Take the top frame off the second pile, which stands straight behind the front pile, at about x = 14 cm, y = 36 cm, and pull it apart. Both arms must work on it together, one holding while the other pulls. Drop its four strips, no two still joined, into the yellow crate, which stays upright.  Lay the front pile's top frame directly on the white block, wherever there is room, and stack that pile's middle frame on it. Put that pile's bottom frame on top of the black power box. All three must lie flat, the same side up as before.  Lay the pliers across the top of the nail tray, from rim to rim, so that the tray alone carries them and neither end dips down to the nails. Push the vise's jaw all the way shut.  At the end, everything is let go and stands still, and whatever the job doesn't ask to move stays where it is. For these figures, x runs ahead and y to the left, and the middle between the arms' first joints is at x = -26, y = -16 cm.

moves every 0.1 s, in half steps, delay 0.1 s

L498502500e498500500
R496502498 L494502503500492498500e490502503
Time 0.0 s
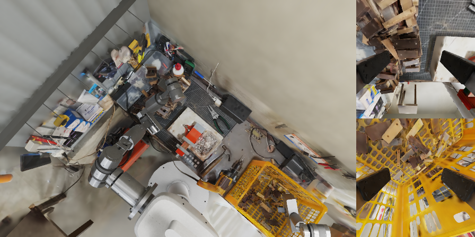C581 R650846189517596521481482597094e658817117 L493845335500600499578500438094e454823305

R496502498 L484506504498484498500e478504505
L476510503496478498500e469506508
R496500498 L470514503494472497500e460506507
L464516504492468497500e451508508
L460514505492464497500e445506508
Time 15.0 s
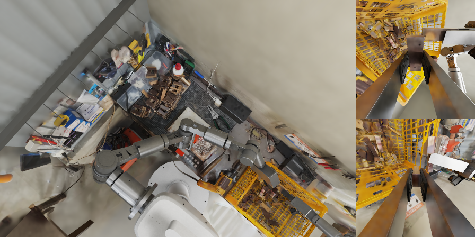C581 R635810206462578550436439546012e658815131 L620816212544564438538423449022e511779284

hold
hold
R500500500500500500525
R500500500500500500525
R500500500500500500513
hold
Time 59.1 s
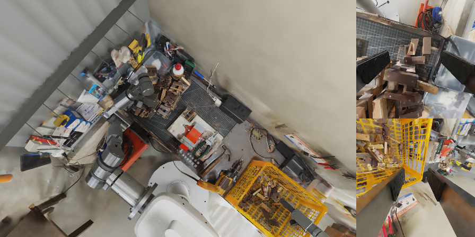C581 R630801196462577552435438544040e667804115 L447862324486595472409499542095e406825306

hold
L498512498
L495524495
L493528495e469496496
L493528495e466492498
L491526495
L495526493
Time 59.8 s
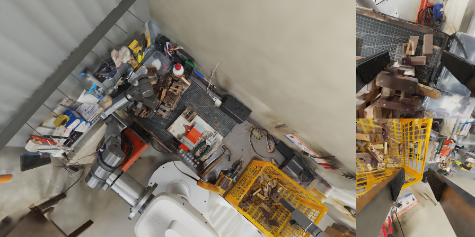C581 R630801196462577552435438544040e667804115 L446867324487595472409500542095e402825305

L495528493
L495528493
L495528493
L495528493
L495520495
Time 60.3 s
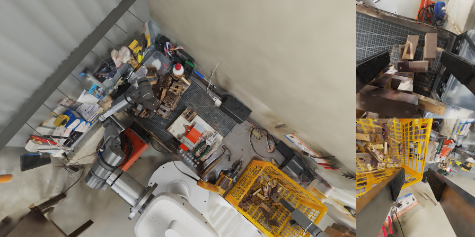C581 R630801196462577552435438544040e667804115 L445874322487595472409500542095e399827301

L495520495
L495524493
L497528490
L497524492
L498510496500500500460
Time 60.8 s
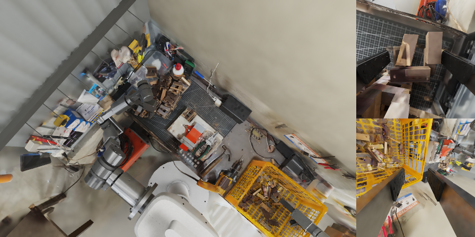C581 R630801196462577552435438544040e667804115 L444880321487595472409499542095e397829299

L500502498500500500460
L500500500500500500460
L500500500500500500460
L500500500500500500460
L499472494498502498490
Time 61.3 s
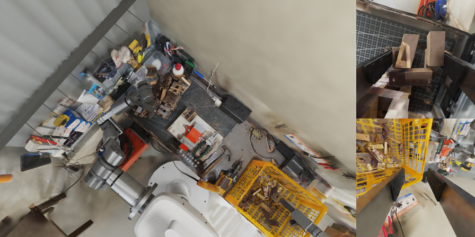C581 R630801196462577552435438544040e667804115 L443881321487595472409499542080e397829298

L499444488494504497490
L508432483483506490490
L518428478474510483490
L521426475472512481490
L521424475472510481490
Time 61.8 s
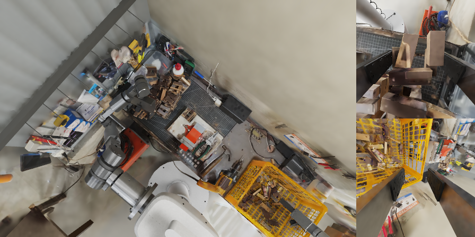C581 R630801196462577552435438544040e667804115 L446867315493591459413514547080e399826302

L513458486485506490490e493474525
L504490500e482480514
hold
hold
hold
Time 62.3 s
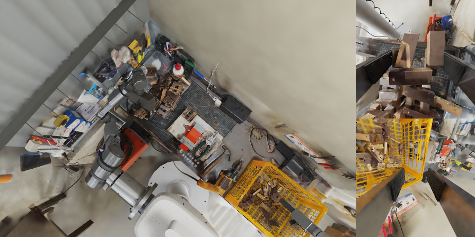C581 R630801196462577552435438544040e667804115 L448859314497587451416524548081e400822307

L532474500502496496490
L562446499501494494490
L572438500501494492490e533468540
L575436501501494492490e525460543
L571436504501492492490
L573438502501492492490
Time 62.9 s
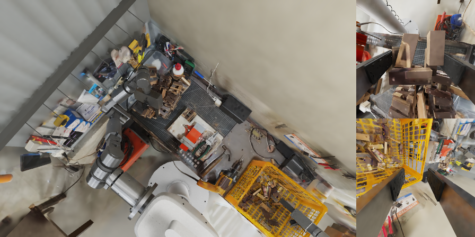C581 R630801196462577552435438544040e667804115 L463846313504587451414528542081e408817314

L572438500501494492490
L574434499503494492490e540460536
L572436500503494492490e536456534
L575436501501494492490
L542464501494454519490
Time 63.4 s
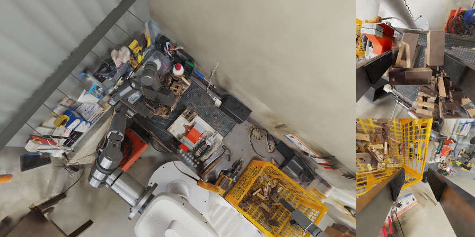C581 R630801196462577552435438544040e667804115 L483829313514587453413534537081e419809322

L512488501485418542490
L500500500483410548490
L498500500484410550490
L500500500483410548490
L500500500483410548490
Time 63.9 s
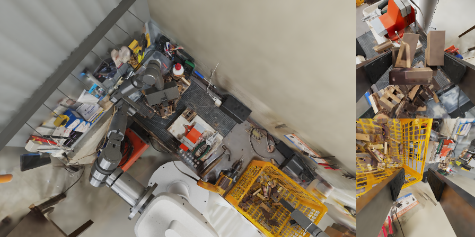C581 R630801196462577552435438544040e667804115 L487825313516587453408496461080e422805324

L498500500483410548490
L500500500483410548490
L500500500491450527490
L500500500499492506490
hold
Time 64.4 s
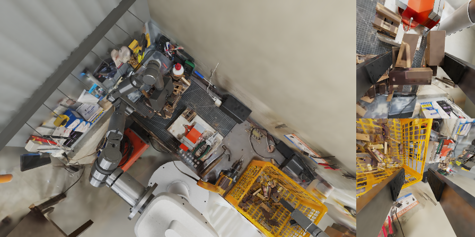C581 R630801196462577552435438544040e667804115 L487826313516587453458463417080e419803325

hold
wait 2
L508502503500496500490e504502500
L531508506498488502490e520504500
L562518511495478507490e542504499
L592526511493468511490e564506499
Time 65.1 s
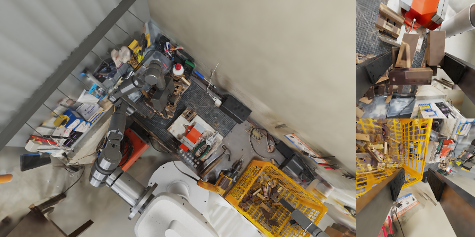C581 R630801196462577552435438544040e667804115 L491827314517587453465460415080e423803325

L614534515496460517490e582504495
L637542514498454520490e602500490
L646548513500452520490e611496485
L656550510505450522490e620488478
L660550508511448523490e628480473
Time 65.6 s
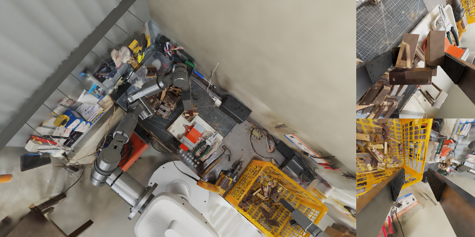C581 R630801196462577552435438544040e667804115 L525839318520589459510457410080e447803322

L660544506519450522490e631472465
L654536506524452517490e628464457
L642524508528454513490e617460452
L632510509531460508490e611454449
L622494510534466502490e600452446
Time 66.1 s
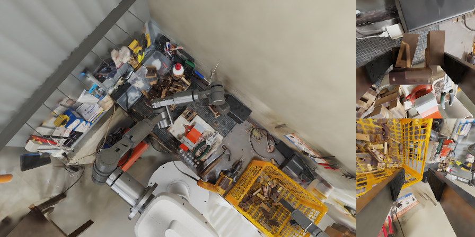C581 R630801196462577552435438544040e667804115 L564850321517598487557480421080e479795312

L610482507534470498490e586454446
L595474507532474496490e575454449
L575470507528480495490e557462457
L557472503519488494490e538474467
L532484502512494497490e522484481
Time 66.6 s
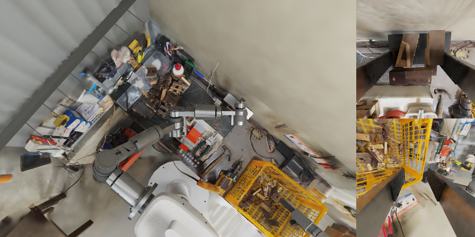C581 R630801196462577552435438544040e667804115 L589845323518596519576499435081e499784300

L512492501e507494493
hold
hold
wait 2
L500512502
L500524502
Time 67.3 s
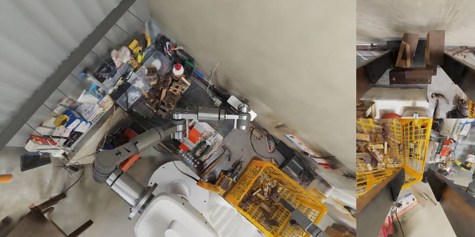C581 R630801196462577552435438544040e667804115 L592843323519595524577501436081e501783297

L500528502
L498528504
L500518502
L500518500
L500524500
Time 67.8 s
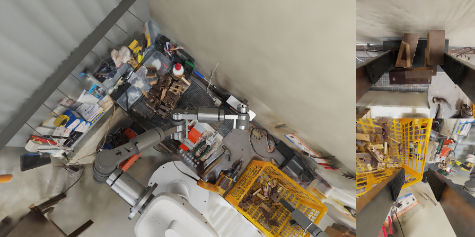C581 R630801196462577552435438544040e667804115 L593848324519595524577500436081e501785297

L500530500
L500522500
L500508500500500500515
L500500498500500500515
L500500500500500500509e500508496
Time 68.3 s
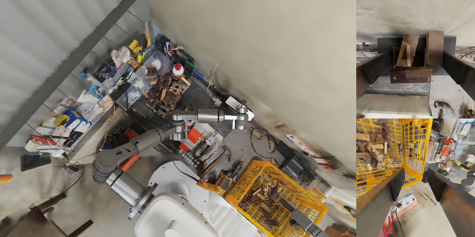C581 R630801196462577552435438544040e667804115 L593853325519595524577500436090e501787296

hold
hold
hold
L498466496
L493430493
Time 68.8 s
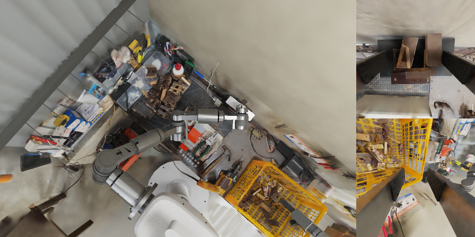C581 R630801196462577552435438544040e667804115 L593852324519595524577501436095e501787296

L486420484
L481422474
L479426472
L477426474
L486458485
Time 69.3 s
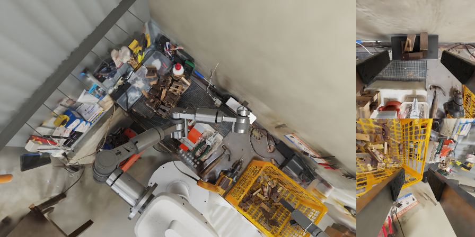C581 R630801196462577552435438544040e667804115 L588833318519595524576501436095e500783299

L498488498
hold
hold
hold
hold
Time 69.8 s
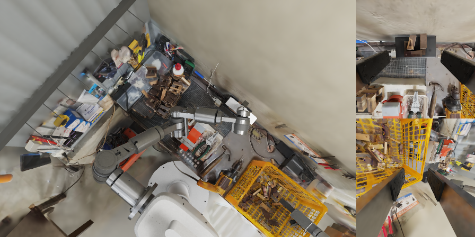C581 R630801196462577552435438544040e667804115 L587828317519595524577501436095e500781299

hold
hold
hold
hold
hold
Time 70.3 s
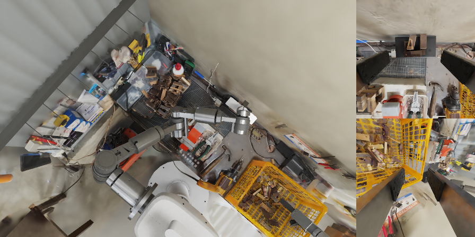C581 R630801196462577552435438544040e667804115 L587828317519595524577501436095e500781299

hold
hold
hold
hold
hold
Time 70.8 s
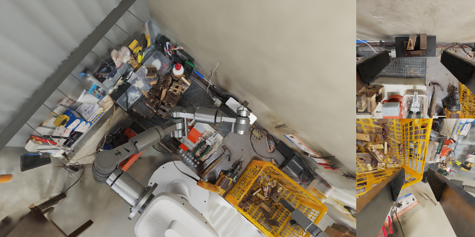C581 R630801196462577552435438544040e667804115 L587828317519595524577501436095e500781299

done
